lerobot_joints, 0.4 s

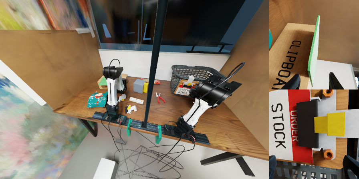R joints -47 87 32 38 -63 -98, 340 -396 200, 95 28 -14, 16 -6 98, 87. L joints 1 109 28 61 -70 -113, 324 417 124, 31 95 -10, -2 11 99, 37. Camera -296 9 621, 76 17 -63, 22 -98 0
{"right_j1.pos": -47.4, "right_j2.pos": 87.1, "right_j3.pos": 31.5, "right_j4.pos": 37.5, "right_j5.pos": -62.9, "right_j6.pos": -98.4, "right_grip.pos": 80, "left_j1.pos": 0.6, "left_j2.pos": 108.8, "left_j3.pos": 27.6, "left_j4.pos": 61.4, "left_j5.pos": -70.2, "left_j6.pos": -112.9, "left_grip.pos": 34}

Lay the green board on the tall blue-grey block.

{"right_j1.pos": -50.6, "right_j2.pos": 83.1, "right_j3.pos": 31.6, "right_j4.pos": 35.8, "right_j5.pos": -67.1, "right_j6.pos": -100.1, "right_grip.pos": 80, "left_j1.pos": 4.7, "left_j2.pos": 112.6, "left_j3.pos": 28.3, "left_j4.pos": 65.8, "left_j5.pos": -66.0, "left_j6.pos": -107.8, "left_grip.pos": 34}
